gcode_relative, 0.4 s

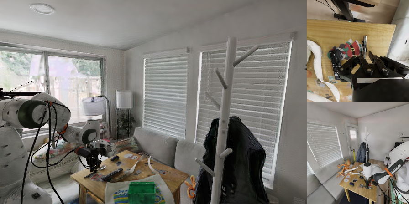R 380 239 19, -2 1 -100, -20 98 1, 30. Camera -48 -728 622, 70 70 -13, 71 -71 3

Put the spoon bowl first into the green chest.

G91 G1 X0.1 Y-0.4 Z0.1
